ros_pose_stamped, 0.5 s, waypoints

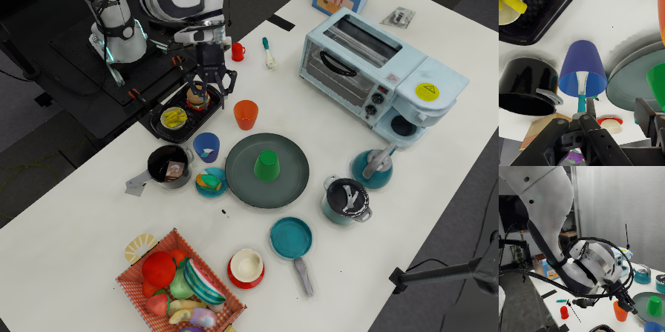R 488 -40 156, 43 -44 -79, 71 70 -1, 44. Camera 926 -401 880, -29 35 -89, 76 66 1
pose: {position: {x: 0.4884, y: -0.0399, z: 0.1559}, orientation: {x: 0.363, y: 0.874, z: -0.127, w: 0.298}}
gripper: {position: 0.0445}

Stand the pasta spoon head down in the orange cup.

pose: {position: {x: 0.4160, y: 0.1536, z: 0.1210}, orientation: {x: 0.362, y: 0.927, z: -0.050, w: 0.088}}
gripper: {position: 0.0446}
